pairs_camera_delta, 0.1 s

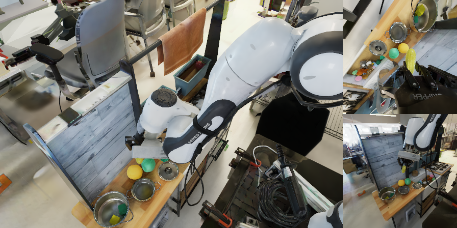R -124 142 873, -31 55 78, -94 -7 -33, 30. Camera 933, 0 -67 -74

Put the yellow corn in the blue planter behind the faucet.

position x=+30 y=-31 z=-8 rotation rx=+3.4 ry=-8.1 rz=-8.7 grip=-30
